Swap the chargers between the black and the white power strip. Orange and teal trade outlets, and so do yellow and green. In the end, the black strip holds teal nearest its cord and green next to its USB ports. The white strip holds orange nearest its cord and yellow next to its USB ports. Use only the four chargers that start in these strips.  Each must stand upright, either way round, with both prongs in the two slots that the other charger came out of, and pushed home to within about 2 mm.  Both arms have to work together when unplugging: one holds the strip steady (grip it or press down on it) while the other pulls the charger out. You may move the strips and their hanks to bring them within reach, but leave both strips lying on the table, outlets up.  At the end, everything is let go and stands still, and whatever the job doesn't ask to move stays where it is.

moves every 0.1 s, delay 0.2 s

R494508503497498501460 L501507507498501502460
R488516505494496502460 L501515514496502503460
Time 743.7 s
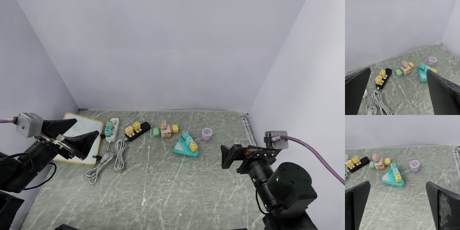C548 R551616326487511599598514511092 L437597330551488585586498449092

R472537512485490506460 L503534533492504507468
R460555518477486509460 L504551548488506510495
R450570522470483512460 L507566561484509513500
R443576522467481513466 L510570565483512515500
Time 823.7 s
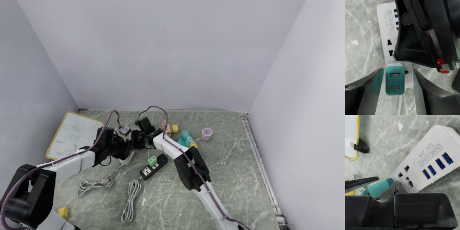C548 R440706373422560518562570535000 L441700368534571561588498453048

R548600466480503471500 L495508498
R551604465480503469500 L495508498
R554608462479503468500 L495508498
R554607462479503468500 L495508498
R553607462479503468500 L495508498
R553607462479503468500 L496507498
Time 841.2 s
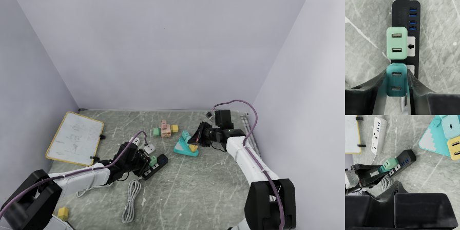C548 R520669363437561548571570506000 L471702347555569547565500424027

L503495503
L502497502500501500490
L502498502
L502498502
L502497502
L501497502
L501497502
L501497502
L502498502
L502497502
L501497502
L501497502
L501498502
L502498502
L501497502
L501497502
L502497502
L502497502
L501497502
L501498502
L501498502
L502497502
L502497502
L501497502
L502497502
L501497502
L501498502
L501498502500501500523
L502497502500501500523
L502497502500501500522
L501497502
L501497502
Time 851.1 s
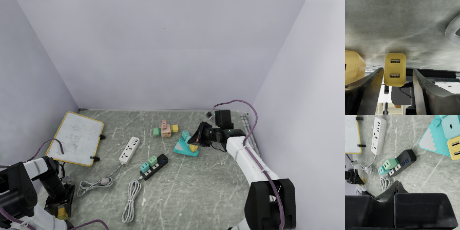C548 R520669363437561548571570506000 L385712294512592464597497525048

L497502504
L497502504
L497502504
L497502504
L497502504
L498502504
L498502503
L499501502
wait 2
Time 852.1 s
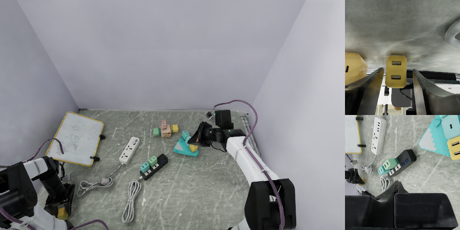C548 R520669363437561548571570506000 L384713295511593465597497525048

hold
L500500501500500500460
L500500501500500500460
L499501501500500500464
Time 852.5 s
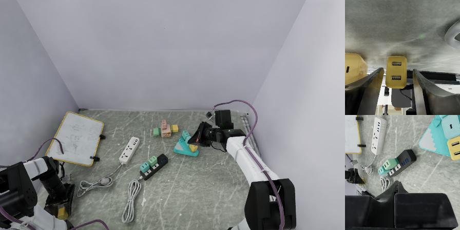C548 R520669363437561548571570506000 L384713295511593465597498525043

L499501502500500500475
L501493498499500499475
L504485495497500498475
L506469497499500498490
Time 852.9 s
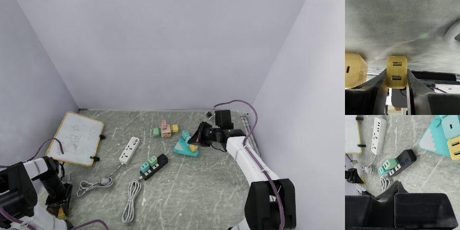C548 R520669363437561548571570506000 L384713295511593465597498525027

L508454500501500499490
L518440511510502500490
L531433518517504500490
L550432524524507498490
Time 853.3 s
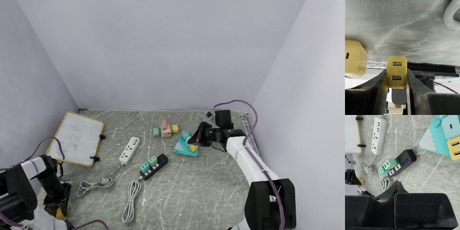C548 R520669363437561548571570506000 L384706295511593465597498524027

L563433528529507496490
L565442547536506496490
L562450564541505495490
L556466579542504494490
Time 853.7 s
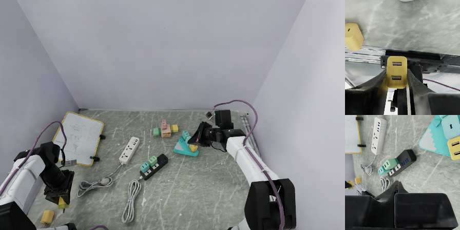C548 R520669363437561548571570506000 L398685305505600496600496509027

L552478589543504493490
L549485597544505493490
L548486602547506494490
L547487604548507494490
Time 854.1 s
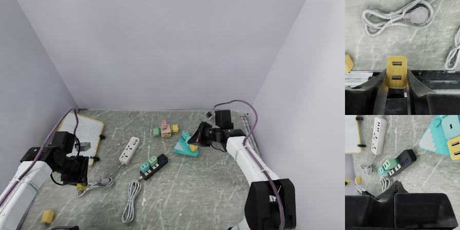C548 R520669363437561548571570506000 L412679321508596525600492497027

L546485606549508495490
L545481609551508495490
L546475611553508495490
L545470607553509495490
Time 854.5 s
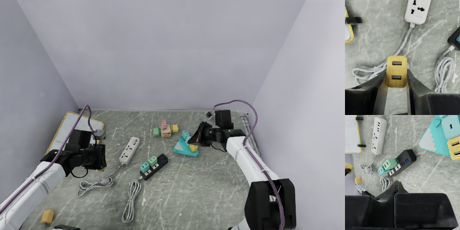C548 R520669363437561548571570506000 L427682347517579559598491482027

L544466602553509495490
L535468583546508496490
L528471564539506496490
L520476543530504496490
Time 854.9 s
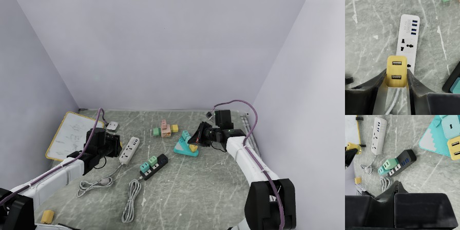C548 R520669363437561548571570506000 L438687371525556579596497472027

L516482529524503496490
L513489520519502496490
L511495515516502496490
L511493514514502496490
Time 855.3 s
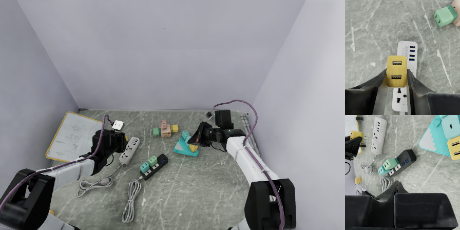C548 R520669363437561548571570506000 L440690378527544586595500470027

L511488513513502496490
L510487510509502497490
L509489506506502498490
L508489505505502499490
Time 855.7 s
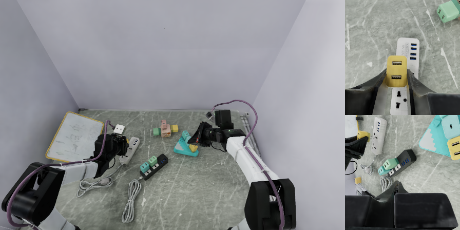C548 R520669363437561548571570506000 L440695378527542587595500470027

L509489505505502499490
L509489505505502498490
L509488506505502498490
L509488506506502498490
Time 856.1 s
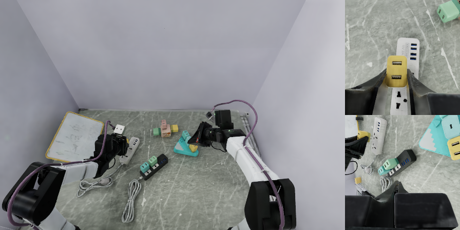C548 R520669363437561548571570506000 L440696378527543586595500470027

L509487506506502498490
L509487507506502498490
L509487507506502498490
L509487506506502498490
L509487507506502498490
L509487507506502498490
L509487506506502498490
L509487506506502498490
L509487507506502498490
L509487507506502498490
L509487507506502498490
L509487507506502498490
L509487506506502498490
L508487506506502498490
L507487507506501498490
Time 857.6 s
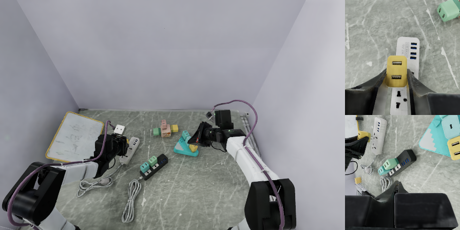C548 R520669363437561548571570506000 L440696378527543586595500470027

L505488506505501498490
L505488506505501498490
L505489506505501498490
L505489506505501499490
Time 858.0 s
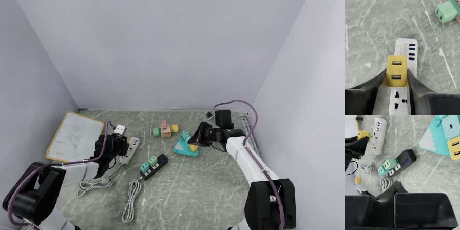C548 R520669363437561548571570506000 L441696378528542586595500469027

L505489506505501499490
L505490506505502499490
L504491506505503498490
L503493505504504498490
L503495505504505498490
L504495504504505499490
L503496504504504499490
L501494504504503498490
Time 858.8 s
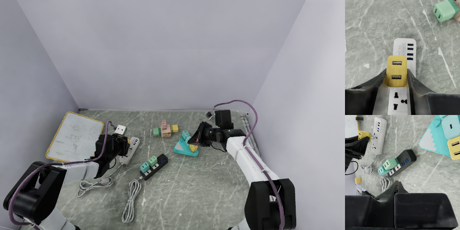C548 R520669363437561548571570506000 L442696378530542586594500467027

L500493504504502498490
L500492504504501498490
L501492504504501498490
L501492504504501498490
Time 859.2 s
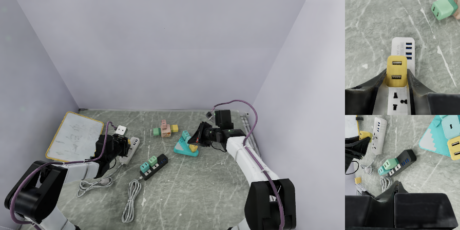C548 R520669363437561548571570506000 L442697378531543585594501466027

L501492504504501498490
L501492504504501498490
L501492504504501498490
L501493504504501498490
L500494503503501499490
L500497502
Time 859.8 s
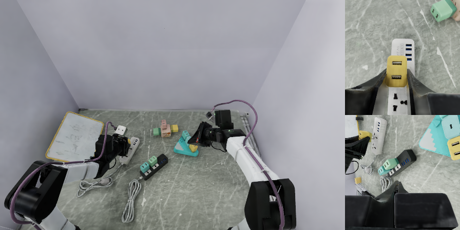C548 R520669363437561548571570506000 L443696378532541586594500465027

hold
hold
hold
hold
